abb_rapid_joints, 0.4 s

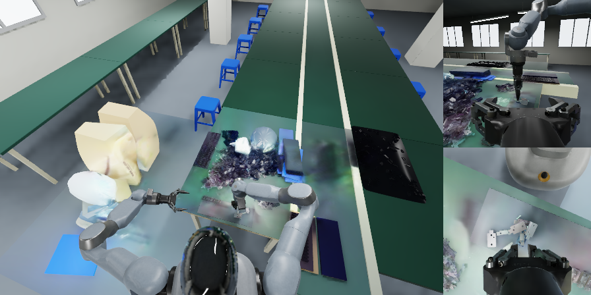R joints 31 60 -92 91 -22 31 -52, 450 -121 29, 0 0 -100, -13 99 0, 20. L joints -2 -26 64 -70 -76 -30 76, 438 193 183, 0 -99 -17, -100 0 0, 103. Camera -45 -37 1284, 64 2 -77, 1 -100 -2
T_ROB_R: MoveAbsJ [31.5,59.7,-91.7,91.3,-21.6,30.7,-51.6], vmax, fine, tool0;
T_ROB_R: g_MoveTo 19.6;
T_ROB_L: MoveAbsJ [-1.8,-26.4,63.6,-69.7,-76.1,-30.3,76.3], vmax, fine, tool0;
T_ROB_L: g_MoveTo 103.2;

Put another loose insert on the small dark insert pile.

T_ROB_R: MoveAbsJ [31.2,60.8,-93.6,90.3,-22.2,29.9,-49.6], vmax, fine, tool0;
T_ROB_R: g_MoveTo 18.5;
